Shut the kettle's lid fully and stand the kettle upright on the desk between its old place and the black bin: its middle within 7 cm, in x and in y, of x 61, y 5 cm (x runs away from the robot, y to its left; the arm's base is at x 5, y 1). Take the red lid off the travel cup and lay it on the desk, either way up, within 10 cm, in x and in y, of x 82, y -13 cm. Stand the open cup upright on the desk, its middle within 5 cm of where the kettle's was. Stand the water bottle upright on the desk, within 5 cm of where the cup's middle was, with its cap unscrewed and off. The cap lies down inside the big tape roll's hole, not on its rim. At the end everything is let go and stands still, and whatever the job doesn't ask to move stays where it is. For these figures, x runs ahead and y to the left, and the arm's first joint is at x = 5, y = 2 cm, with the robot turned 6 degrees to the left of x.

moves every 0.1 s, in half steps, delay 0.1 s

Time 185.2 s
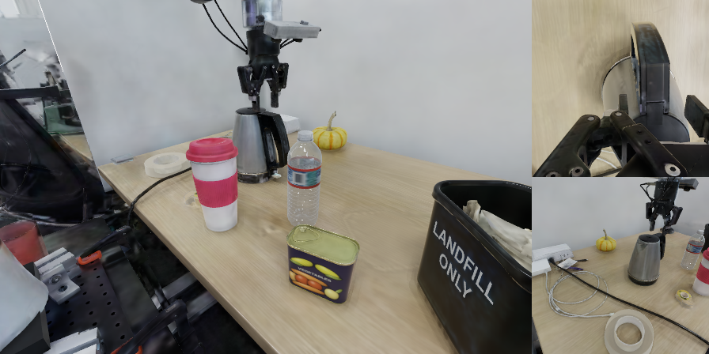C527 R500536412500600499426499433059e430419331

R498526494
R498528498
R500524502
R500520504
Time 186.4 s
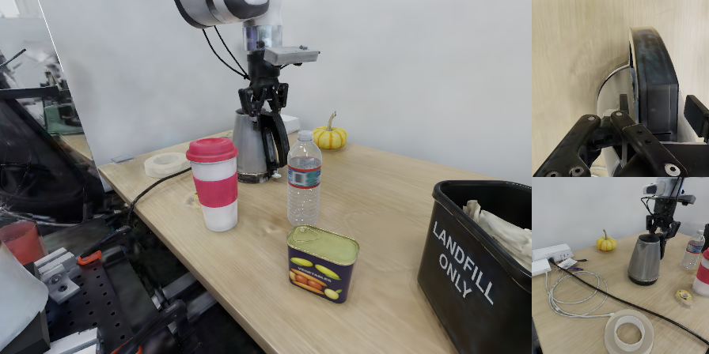C527 R499548411501600499426500433058e432421334

R500490504502496502460
R502488504502496502460
R502488504502498502460
R500488504502498502460
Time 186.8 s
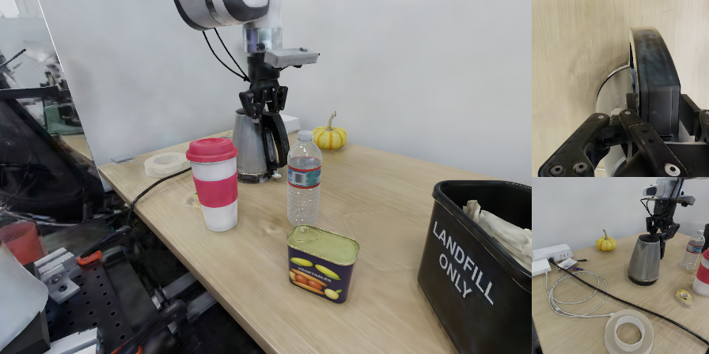C527 R499548411501600499427500432041e433421334

R500490502502500502464
R498492500502500502469
R500492500502500500469
R500492498500500500469
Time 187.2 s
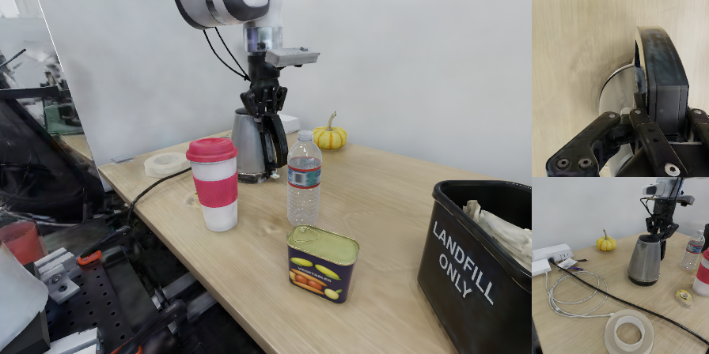C527 R499548412500600500427500431031e433421334

R500492498
R500492498
R500492498
R500492498
R500492498
R500492498
R500494498
R500496498
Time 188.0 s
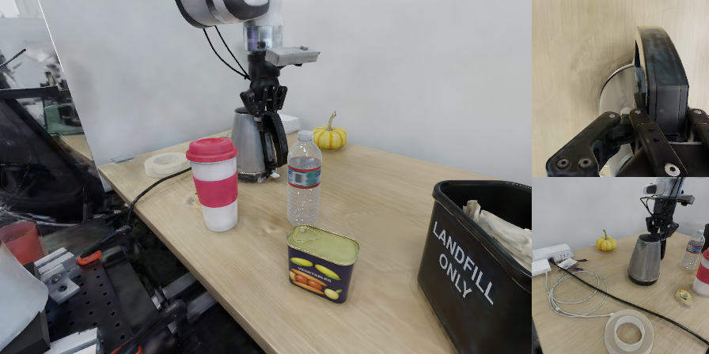C527 R499547411500600500427500431031e432421334

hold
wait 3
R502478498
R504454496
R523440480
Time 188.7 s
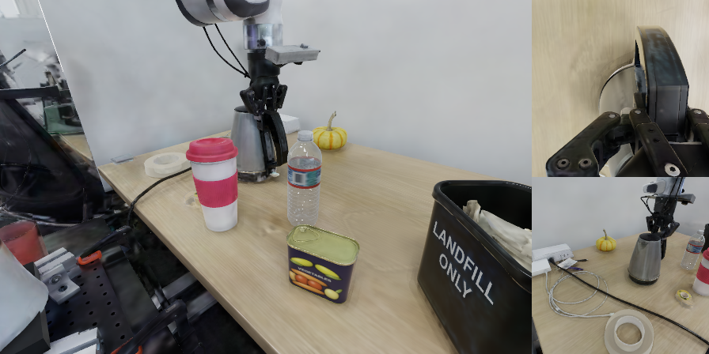C527 R499546411500600500427500431031e432420333

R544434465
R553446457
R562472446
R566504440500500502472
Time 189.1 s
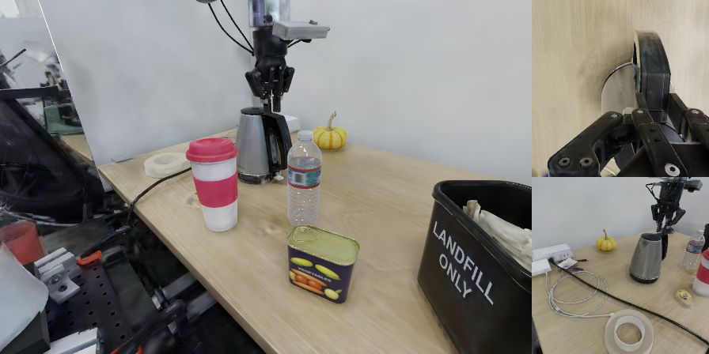C527 R504535407501600501427501432023e430418329

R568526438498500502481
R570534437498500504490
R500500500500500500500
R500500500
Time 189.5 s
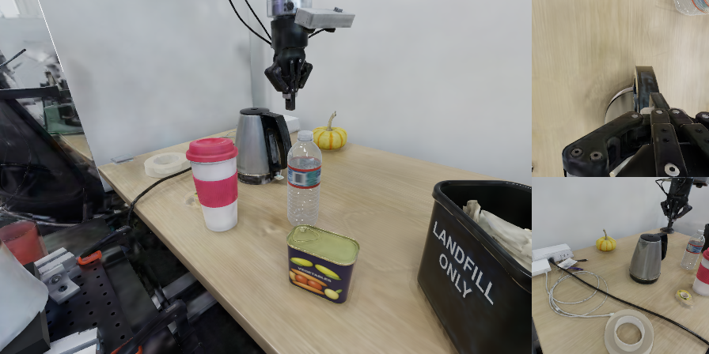C527 R514533397502600501426502432000e430417326

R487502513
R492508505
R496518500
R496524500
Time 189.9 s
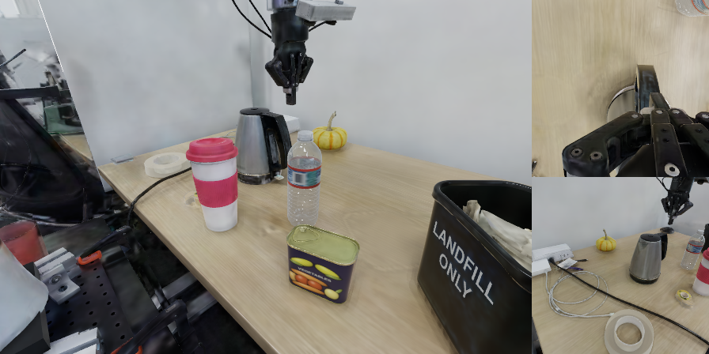C527 R514530398503600502427503432000e429417325

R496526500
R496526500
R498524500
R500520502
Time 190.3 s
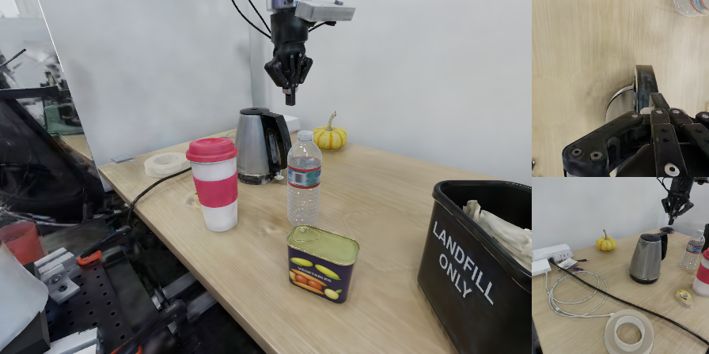C527 R513530398502600501427503432000e429417325

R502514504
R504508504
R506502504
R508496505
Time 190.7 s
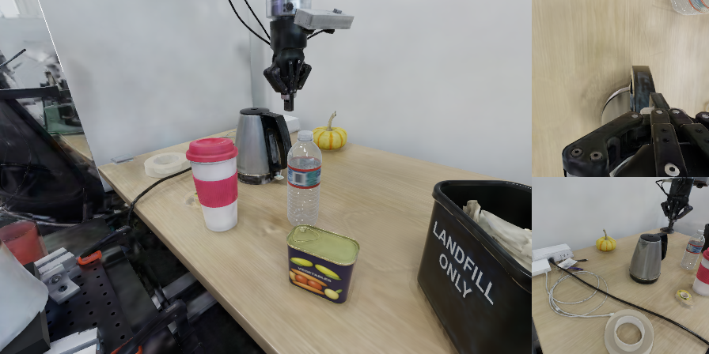C527 R512533397501600500427501432000e430417326

R508496505
R506496504
R504498504
hold
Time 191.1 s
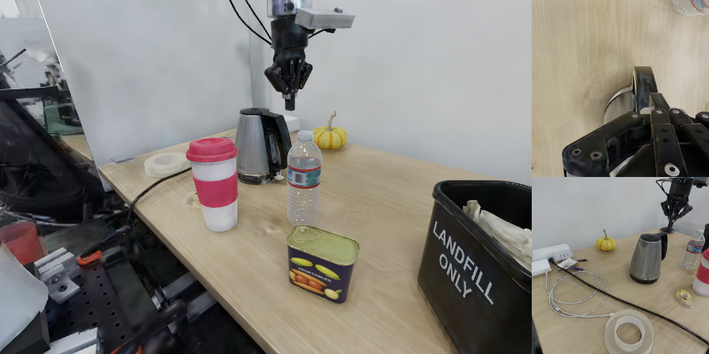C527 R513533398501600501426502432000e430417325

hold
hold
hold
R485500513500500500519
R472498528498500502519
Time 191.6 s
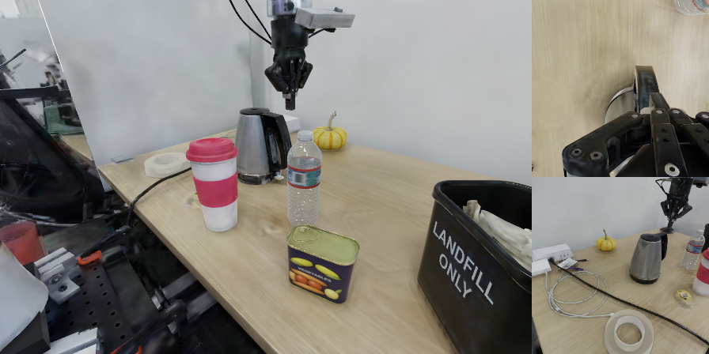C527 R513533398502600501426502432001e430417326

R461498537498498502537
R459498539498498502528
R462498531498498502519
R473498520496498502510
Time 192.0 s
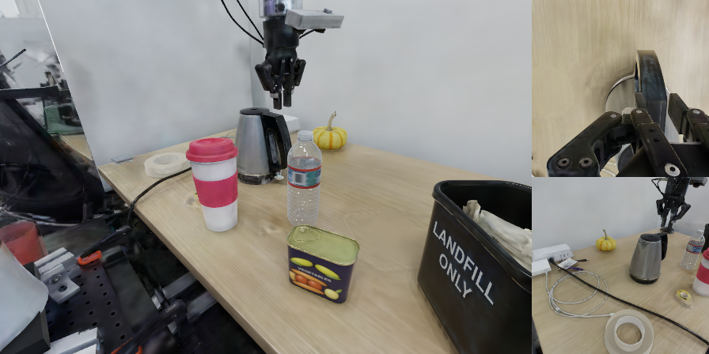C527 R509532404501600502427502432034e430417326

R479498513496498502520
R481498509496500502518
R481498509496500502516
R481498509496498502507
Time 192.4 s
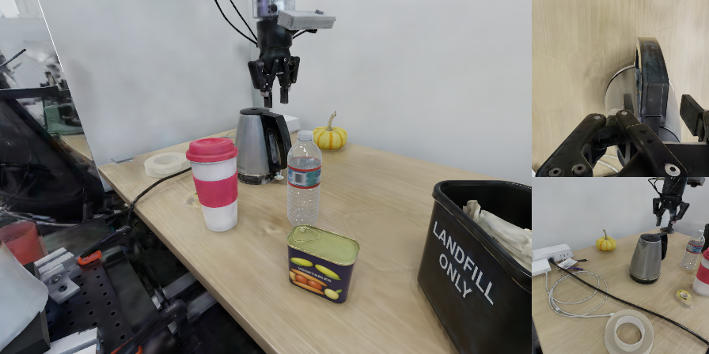C527 R506532407501600502427502432054e429417327

R479498509
R479498509
R484498505
R488498501
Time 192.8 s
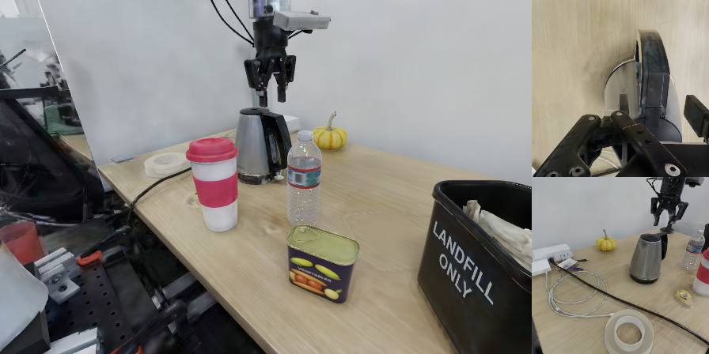C527 R504532409501600502427502431058e429417327

R492498497
R494500496
R494500496
R498500496
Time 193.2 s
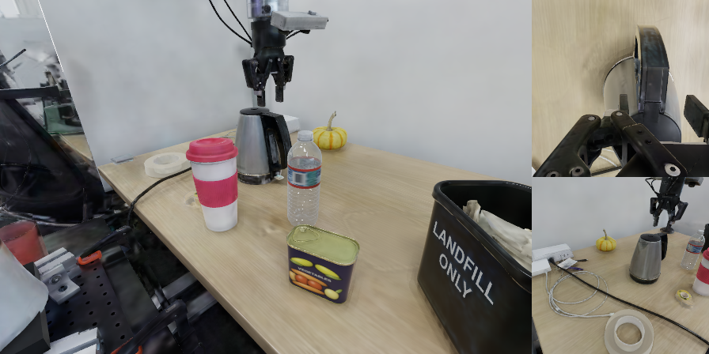C527 R502532409501600502427502431058e428417327

R500500496
R504500494
R504500494
R504500496
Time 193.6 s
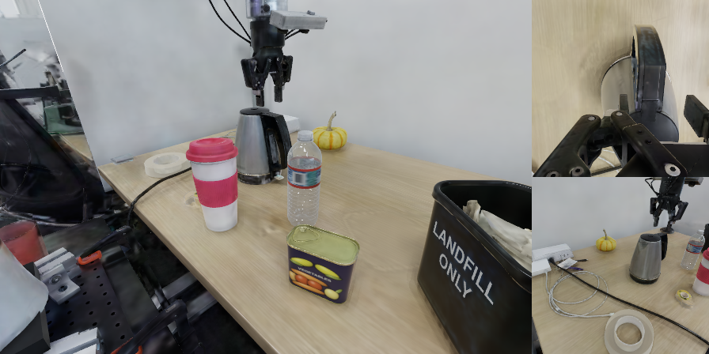C527 R502532409500600500428500431058e428417328

hold
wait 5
R498518502
R498536502
R498552504
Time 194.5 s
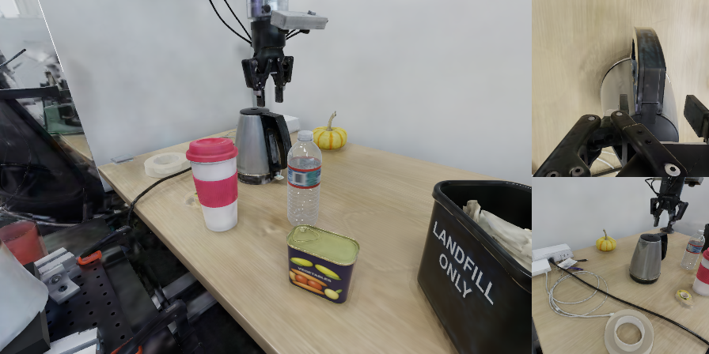C527 R502533409500600500428500431058e429418328

R498558506
R500548506
R500542504
R500532504
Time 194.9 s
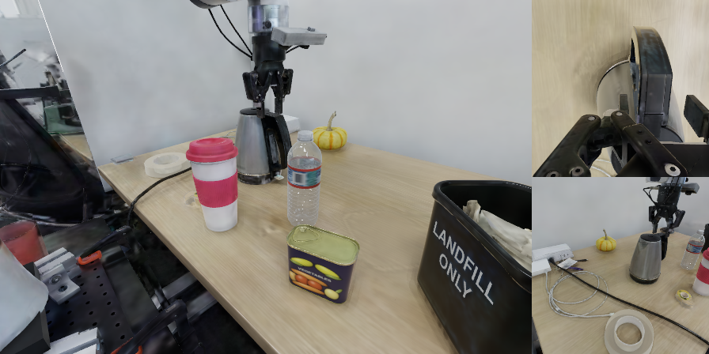C527 R502540409499600498428498431058e431419331

R500526502
R498518502
R498518502
R498520502
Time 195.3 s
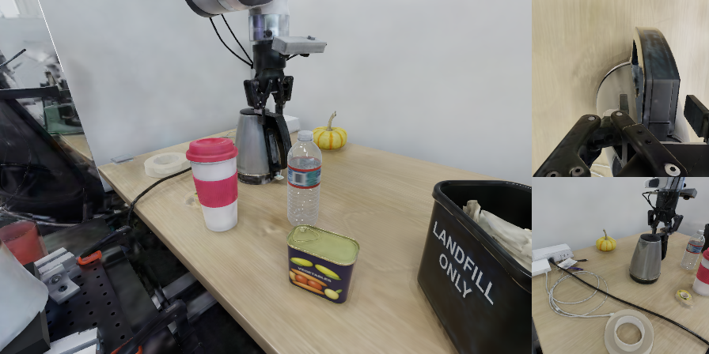C527 R502543409499600498428498431058e432420332

R498522502
R498524500
R498520500
R498514500
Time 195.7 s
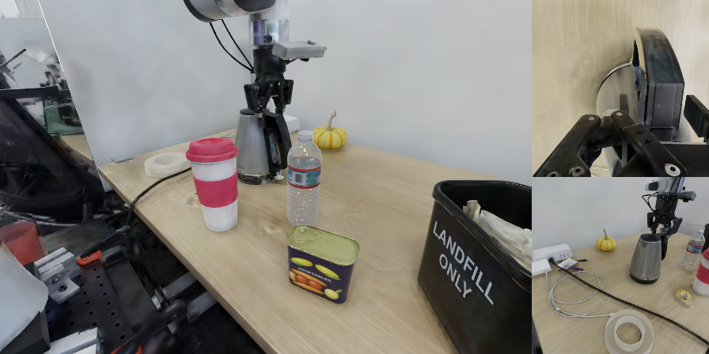C527 R502546409499600498428498431058e433421333

R498508502504502498460
R498504502504502498460
R498502502504502498460
R496504500504502498460
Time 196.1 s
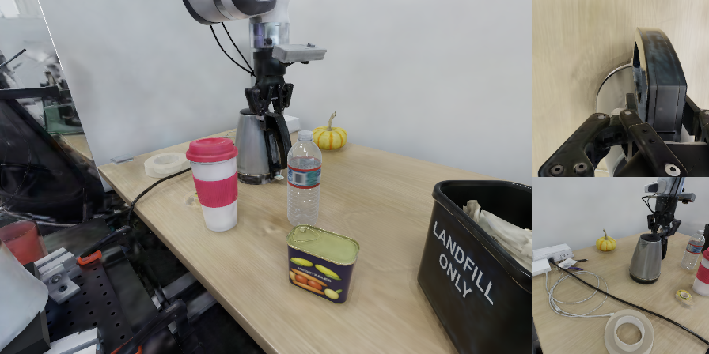C527 R502547409499600498428498431041e433421334

R496502500502500498464
R494502500502500498469
R496502500502500500469
R496502500502500500469
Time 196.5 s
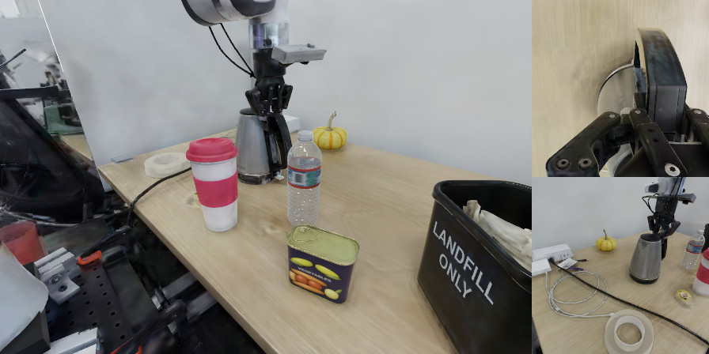C527 R502547409500600499427500431031e433421333

R496502500
R496502500
R496502500
R496502500
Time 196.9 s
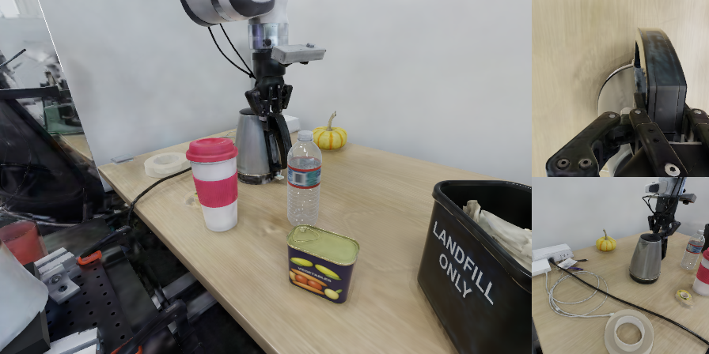C527 R502547409501600500427500431031e433421333

R496502500
R496502500
R496502500
R496502500
R496502500
R496502500
R496502500
R496502500
R496482500
R498462498
R511446487
R524430476
R545432455
R562436440
R560446444
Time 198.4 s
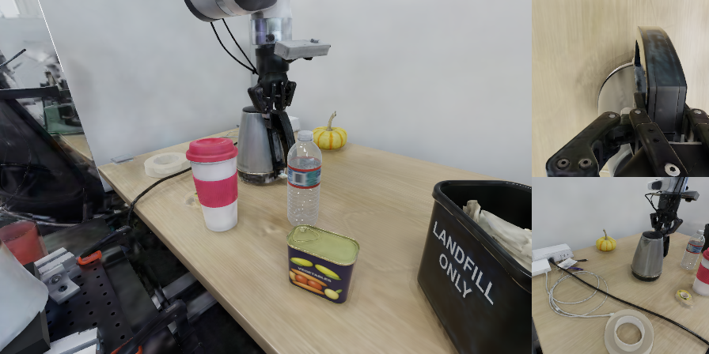C527 R505544406501600500426501433031e433420331

R566456440
R568462440
R560462450
R561466452
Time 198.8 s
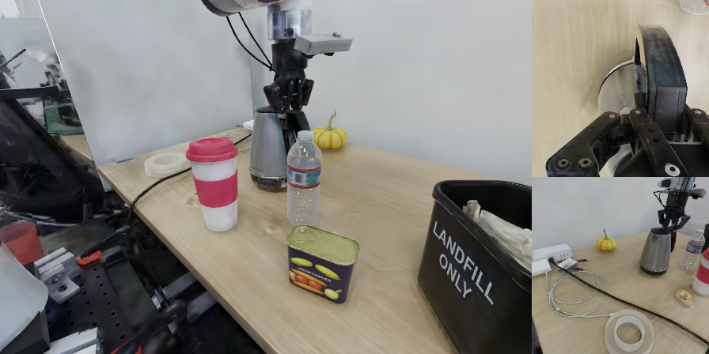C527 R515543397502600500426501433031e434420329

R557470460500494504490
R552472469500494504490
R544482479500496504490
R537490488502496504490
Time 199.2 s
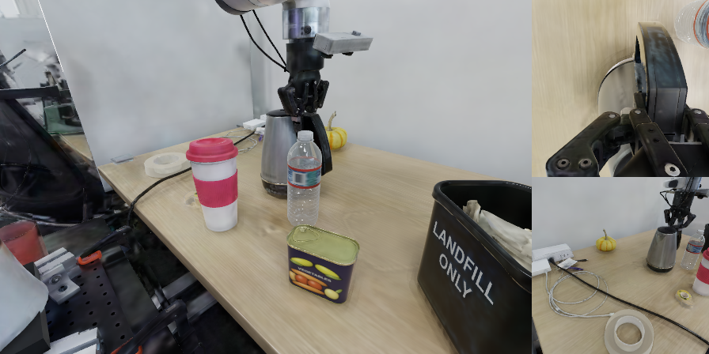C527 R521543389502600499426501433031e436420327

R528488498502494504490
R526490504502494504490
R524494508502494502490
R524498508
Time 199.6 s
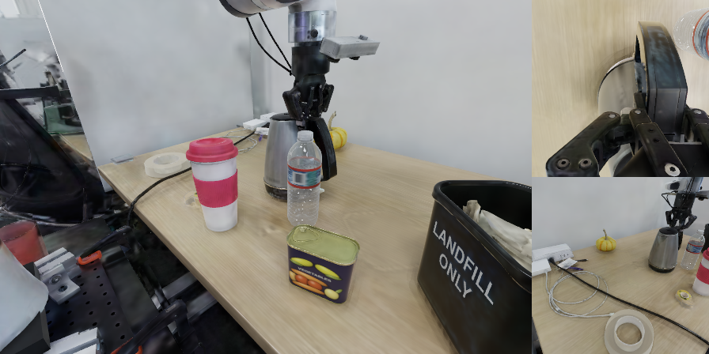C527 R523544387501600499426500433031e437420327

R524498508
R522502507
R521508509
R519512509
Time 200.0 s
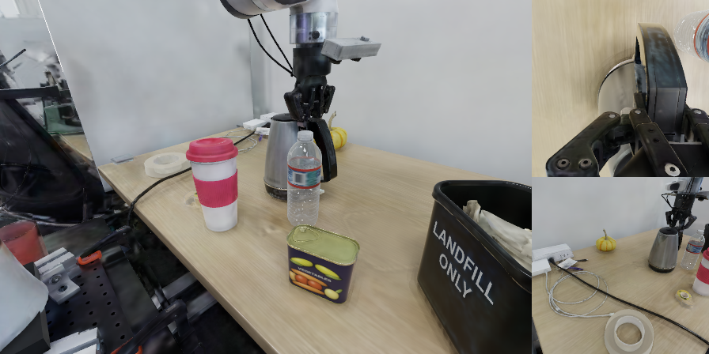C527 R523545387501600499426500433031e438421328

R517512509
R517508509
R515502509
R515502509
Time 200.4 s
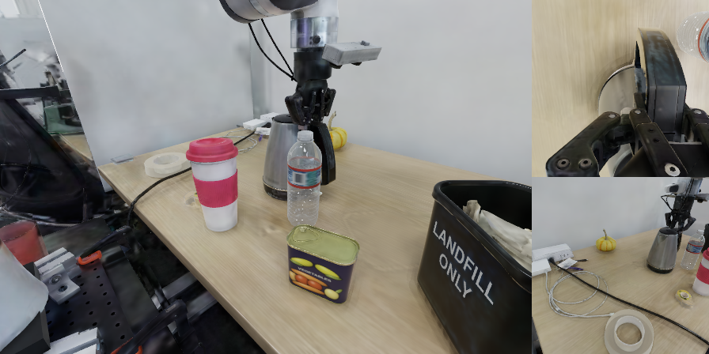C527 R524547387501600499426500433031e439421328

R515502509
R515502509
R514502507
R514502507
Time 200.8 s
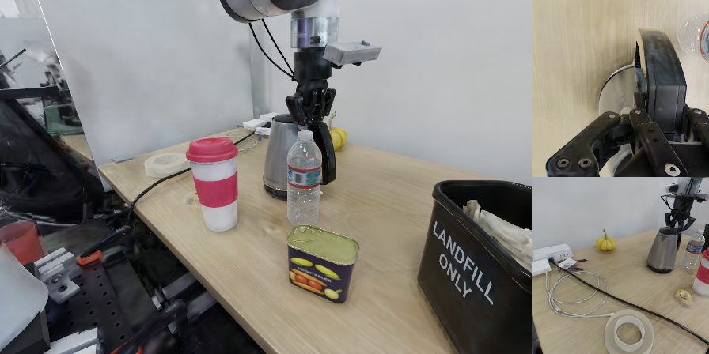C527 R524547387501600500426501432031e439421328

R512502505
R512502505
R508502503
R504502500
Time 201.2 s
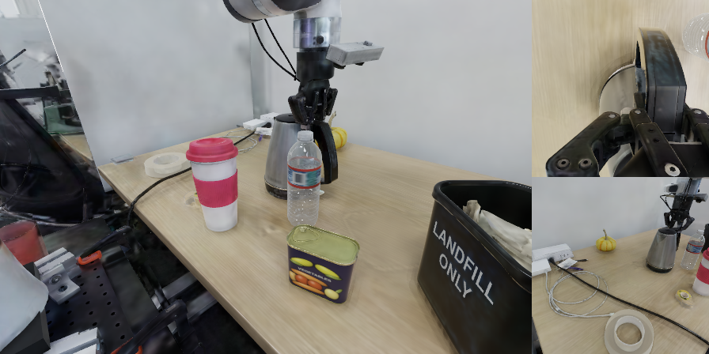C527 R525547388501600500427501432031e440422329

hold
hold
hold
hold
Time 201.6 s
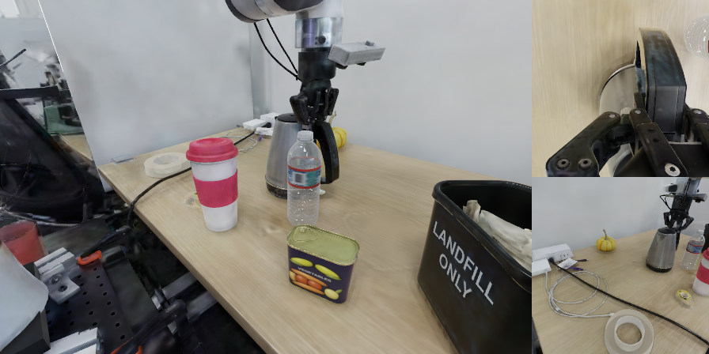C527 R526547388501600501427501431031e440422329

R496502498
R496502498
R496502498498500502519
R496502498498500502519
R496502498498500502519
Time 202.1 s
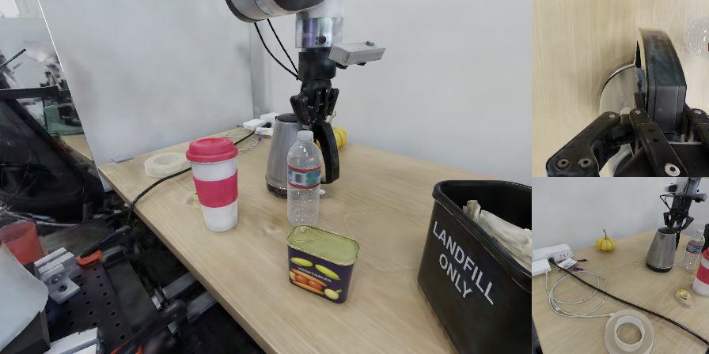C527 R526547388501600500427501431034e440422329

R498500498500500502513
R498492500
R500488500
R500488500
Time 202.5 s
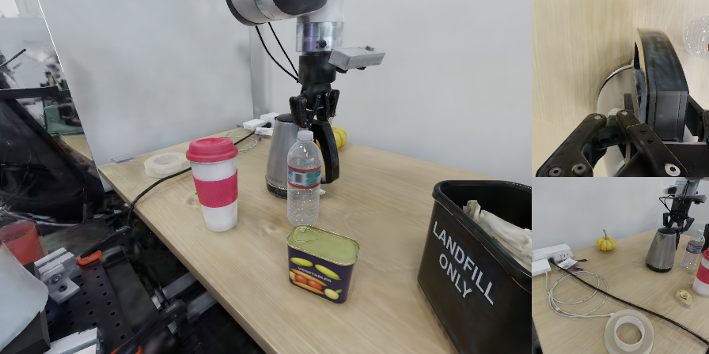C527 R526548388500600500427500431050e441423330

R498490498
R496492498
R494494496
R494494496
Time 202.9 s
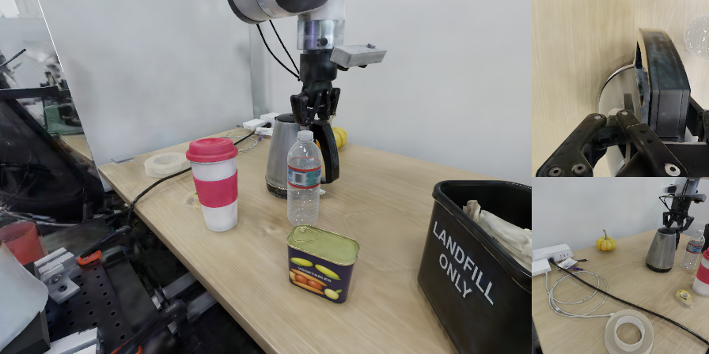C527 R526548388500600500427500431050e441423330

R494496496
R496474496
R498450494
R499416492500500498509
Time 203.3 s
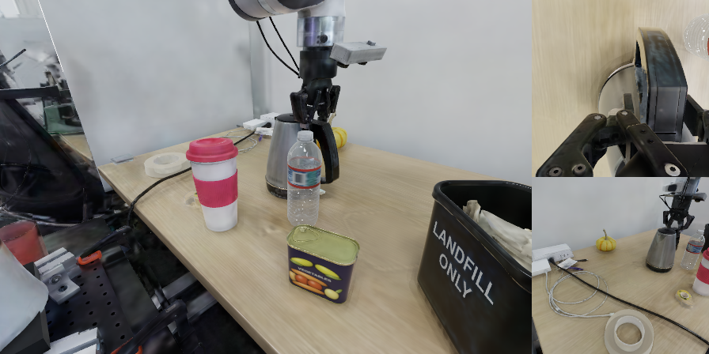C527 R526546388500600500427500431050e440422329

R499392490500500498509
R481402483498512498513
R463424477498524498500
R440460470496540498509
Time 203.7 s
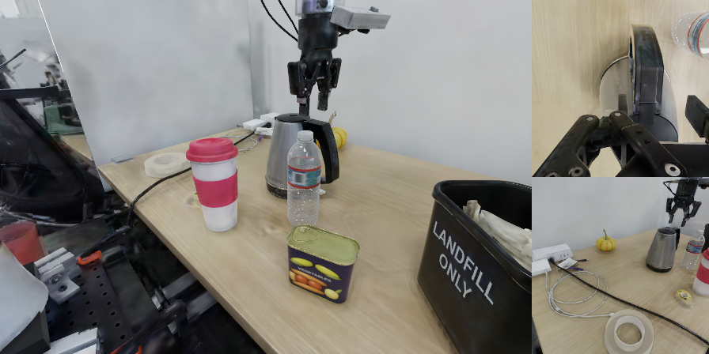C527 R524532387499600501426500432062e434418324

R420486465496548498505
R434502469496538498500
R430504467496540496505
R428502467496544494505
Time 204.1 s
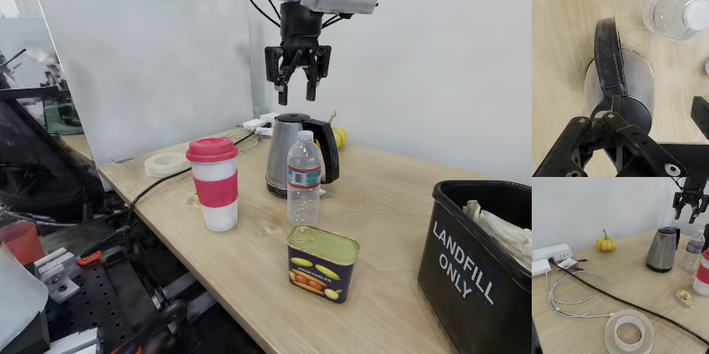C527 R514528384497600501415498447069e427414319

R448502474497536492500
R440498472497538490505
R434498471497542490505
R449498477499534490500
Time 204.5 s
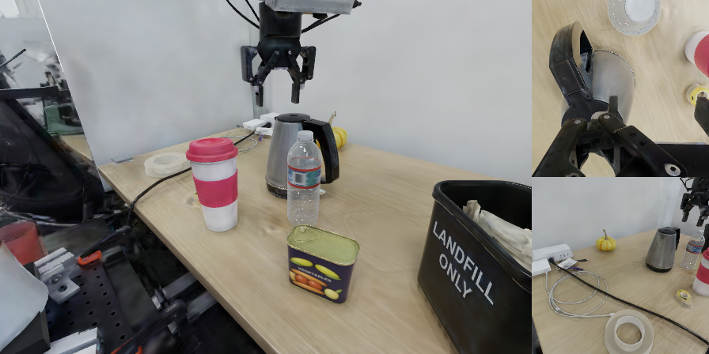C527 R504528380495600500407496463077e420412314

R443498476499538490505
R436498472499544488505
R453500479499536488500
R446502474499538488505
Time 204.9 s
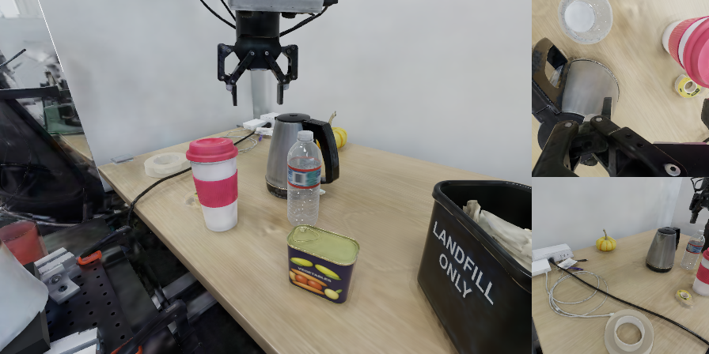C527 R494528376495600500402495481084e413411308

R440504468497542488505
R436510462497540488500
R441512460499534488500
R452512463499526488500
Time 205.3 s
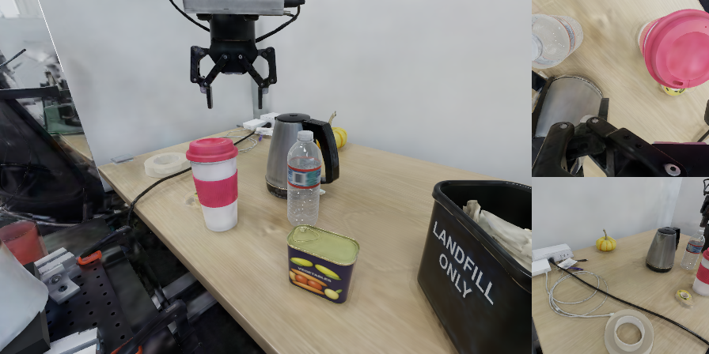C527 R484529372495600500400495498089e406410302

R464510467499522488500
R479506479501516488500
R487506483501514488500
R493506487501514488500
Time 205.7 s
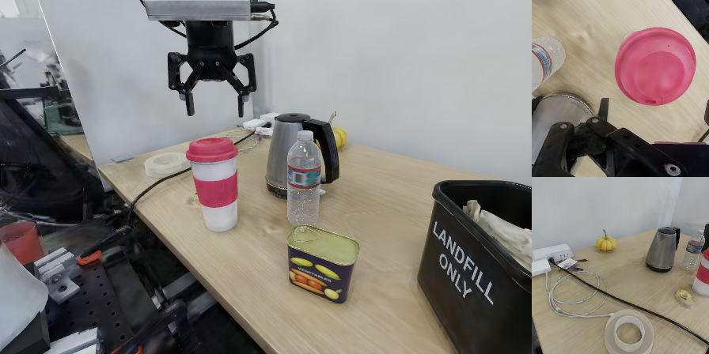C527 R476531367495600500400495507089e399411297

R495506490499512490500
R497506492499512490500
R499504492499512490500
R501504492501512490500
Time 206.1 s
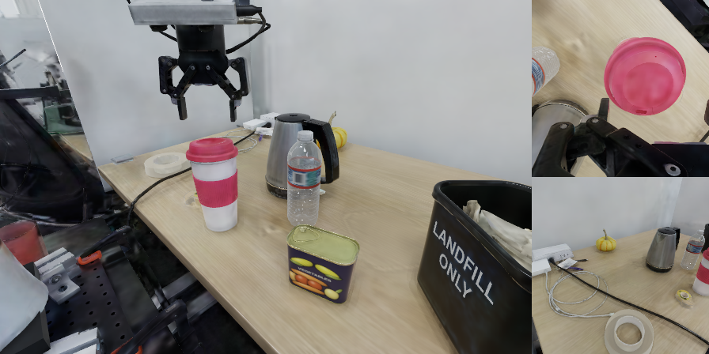C527 R473532365495600500401496510089e397411294

R501504492501510488500
R504502496501508488500
R508500499501508490500
R512496503501508490500
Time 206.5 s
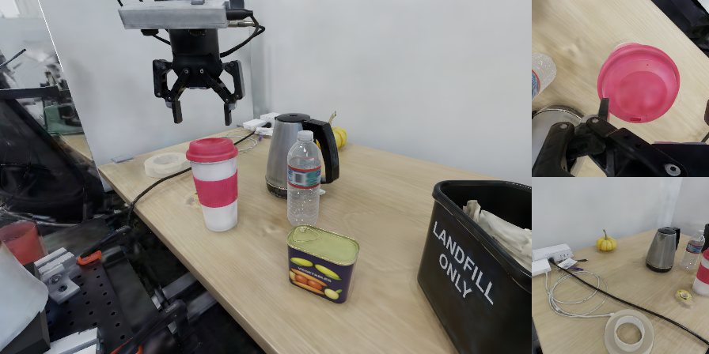C527 R471533364496600500401496512089e395412293

R516496503501506490500
R516496505501506490500
R516498505501506490500
R514498503499506492500
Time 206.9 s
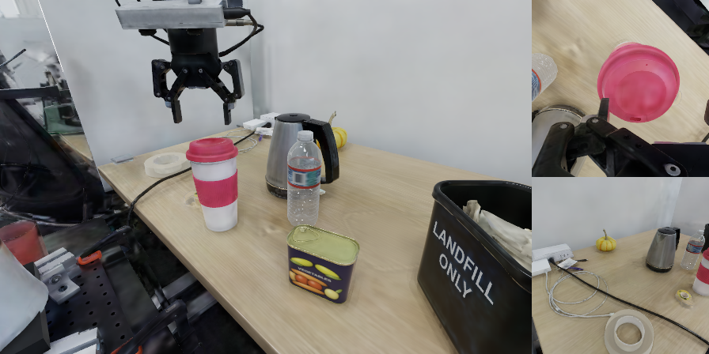C527 R472533364497600500401497514089e394412292

R510500499498504494500
R508500497
R506500496
hold
